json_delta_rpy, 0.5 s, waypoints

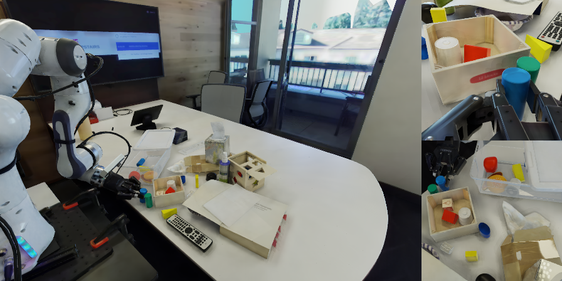R 395 97 47, 49 -79 -38, -85 -53 -1, 29. Camera 35 -595 647, 70 58 -43, 64 -77 -1

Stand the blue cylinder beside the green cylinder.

{"arm": {"position": {"x": -2.2, "y": 0.0, "z": 0.0}, "rotation": {"roll": -0.3, "pitch": 0.6, "yaw": -0.4}, "grip": 0.00}}
